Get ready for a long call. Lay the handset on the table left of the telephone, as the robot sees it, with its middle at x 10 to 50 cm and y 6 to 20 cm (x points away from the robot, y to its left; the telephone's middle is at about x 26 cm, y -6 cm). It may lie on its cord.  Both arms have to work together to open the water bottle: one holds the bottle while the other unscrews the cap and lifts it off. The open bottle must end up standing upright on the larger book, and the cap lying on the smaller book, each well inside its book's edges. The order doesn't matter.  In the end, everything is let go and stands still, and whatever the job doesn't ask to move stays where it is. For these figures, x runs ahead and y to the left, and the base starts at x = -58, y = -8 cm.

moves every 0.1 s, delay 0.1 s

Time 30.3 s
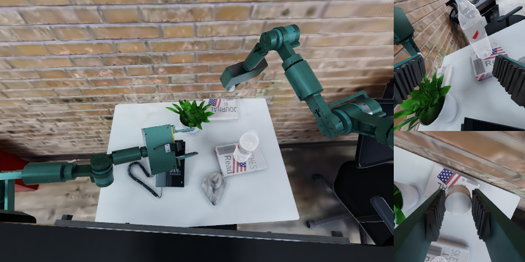C561 R537659391485594530591500542030e585600310 L495652324589529534512558420080e360626279 E503562

R500551501 L441505506526514509494
R500550501 L443509504528515508494
R499539501 L447512501528515507489
R499529501 L452514498527515505491e490499473
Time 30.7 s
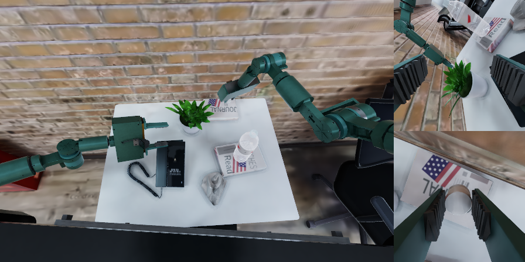C561 R537682391486595529591501542030e583601309 L470651329593525527489589455073e345621268 E503562

R499519502 L456516496526515504486
R499512501 L457516498526515504489
R500510500 L463523497526515504488
R500509500 L469530497524515503491
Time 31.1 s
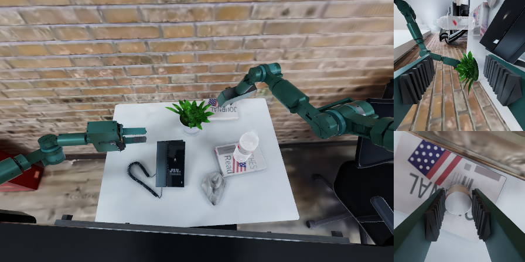C561 R537690391486594529591501542030e581599310 L450656330597519516480598504056e344621261 E503562

R500504501 L486539497518512501493
R500501501 L500546498513509499500
R499501500 L509546496507507498500
R500500500 L513544497503505499500
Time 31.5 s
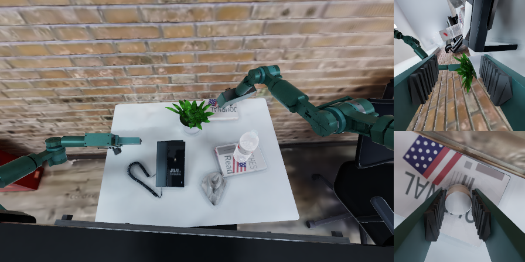C561 R537691391486594529591501542030e580597311 L444673331599512507486592537048e355627268 E503562

L512533496502504500500
L508524497500504501500
L504515496498503501500
L501508496497502502500
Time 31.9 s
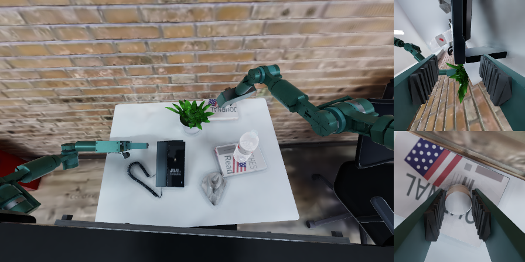C561 R537691392485594530591501542030e580597311 L448682331600508505490590543048e365630274 E503562

L500506495497503503500
L499507496497503503500
L499507496496502503500
L500507495496502503500
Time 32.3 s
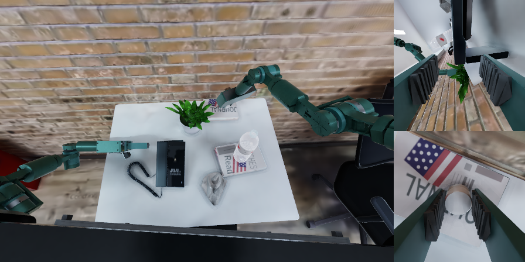C561 R537691392485594530591501542030e580597311 L449682331600509504490590542048e366630275 E503562

L499504497
L500503499
L500502499
hold
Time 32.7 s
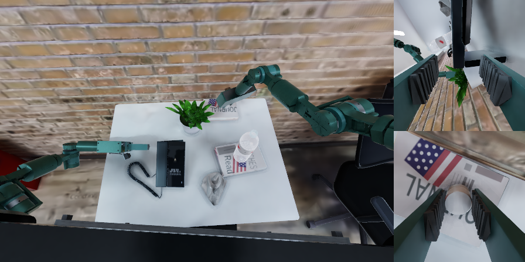C561 R537691392485594530591501542030e580597311 L448683330599510503490591541048e366630275 E503562

hold
hold
R500502500500500500490 L504501500
R499504500 L508501500
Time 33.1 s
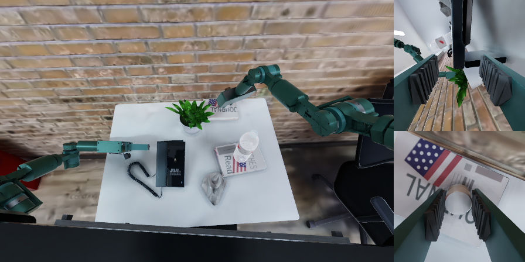C561 R537691392486594530591501542030e580597311 L449683330599510503489591541048e366630275 E503562

R500503500500500500514 L512500500
R500501500500500500511 L514500500
R500501500500500500515 L511501500
R500501500500500500509 L508501500
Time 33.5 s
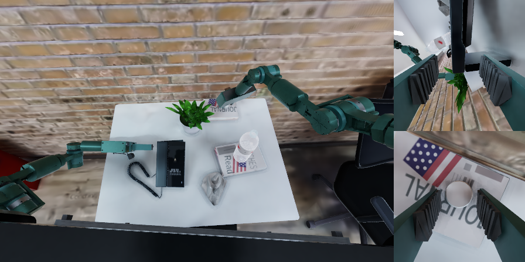C561 R537691392485594530591501542046e580597311 L453683330599511503489591541048e368631275 E503562

R501493498500500500506 L507501500
R502486495 L506501500
R503480492500500500506 L506501500
R505475491500500500505 L506501500
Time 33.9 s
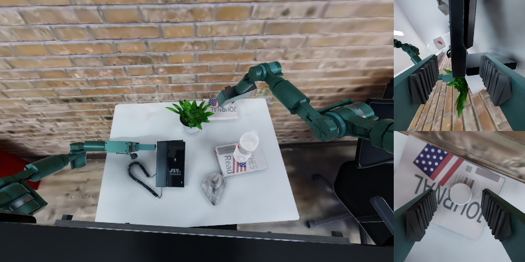C561 R537686391485594530590501543053e582601308 L456683330599511503489591541048e369631275 E503562

R505468489500500500513 L506501500
R507464488500500500511 L506501500
R507466489500500500513 L506501500
R506470490500500499509 L506501500
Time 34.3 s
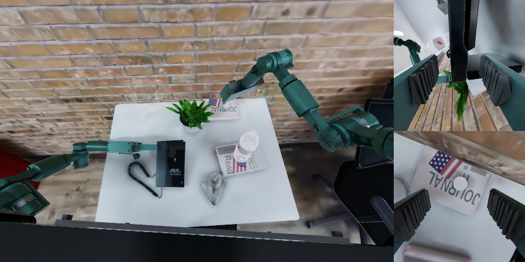C561 R539672386485594530590501543071e588607305 L458683330599511503489591541048e371631275 E503562

R504478493500500500507 L503501500501500500460
R503486496 L501500500501500500460
R502494498 L500500500500500500462
L500501500500500500473
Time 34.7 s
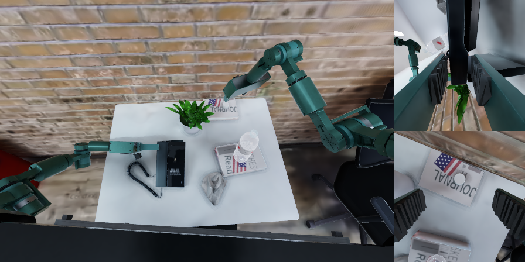C561 R541663383485594530590501543080e591608305 L460683330599511503489591541022e371631275 E503562

L500501500500500500478
L500500500500500500478
L500496498496500500478
L499493496493500500490
L497491495492500501490
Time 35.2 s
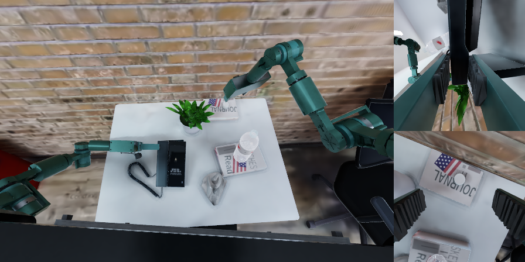C561 R541663383485594530590501543080e591608305 L460682330599511502489592538022e369631274 E503562

L496491495492500501490
L488493496493500503490
L480497497493500505490
L471500499492499508490
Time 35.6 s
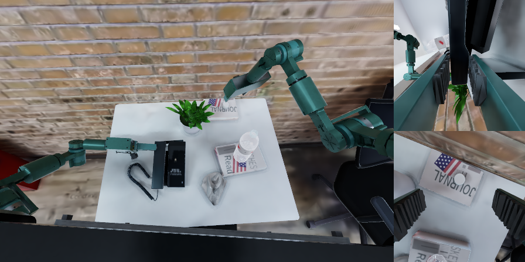C561 R541663383485594530590501543080e591608305 L455679328599516501484595526022e361629271 E503562

L465501499491498510490
L462507500491496511490
L463513501491494512490
L464517502492493513490
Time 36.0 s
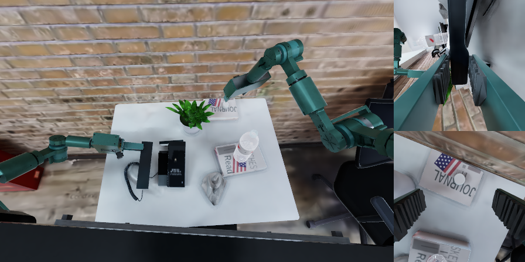C561 R541663383485594530590501543080e591608305 L440682328594533504467594512022e348623268 E503562

L465519502492492514490
L466519502492492513490
L467518502493492512490
L475515502494494509490
